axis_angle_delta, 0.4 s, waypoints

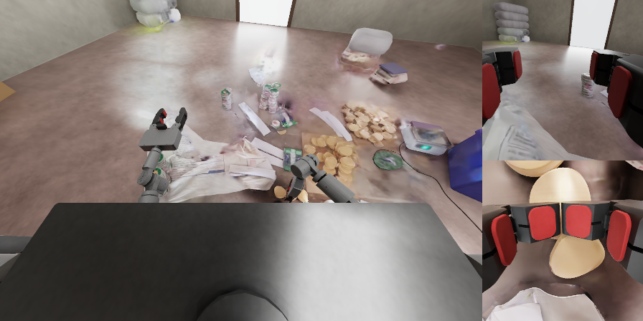R 434 -346 4, -4 -7 -100, -90 43 0, 1. L 812 412 418, 100 0 -6, 0 -100 0, 106. Base. Camera 136 1 968, 51 0 -86, 0 -100 0

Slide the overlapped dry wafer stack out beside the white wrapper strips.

right position: 0.3 0.7 0.1; rotation: 0.73 -0.68 -0.07 0.6; gripper: 0.0
left rotation: -0.10 -0.41 -0.91 0.1
base: 0.0 0.0 0.0
